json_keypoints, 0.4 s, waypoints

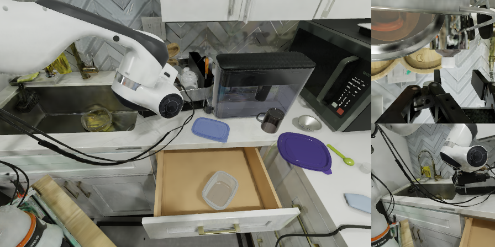R 600 34 202, 52 82 -25, -85 53 0, 46. Camera 171 -476 566, 58 41 -70, 58 -81 0
{"arm": {"points": [538.4, -64.6, 232.1, 628.3, 15.8, 201.6, 572.2, 51.2, 201.6]}}

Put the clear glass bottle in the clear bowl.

{"arm": {"points": [566.6, -22.5, 217.3, 656.2, 58.3, 186.8, 600.3, 93.4, 186.8]}}
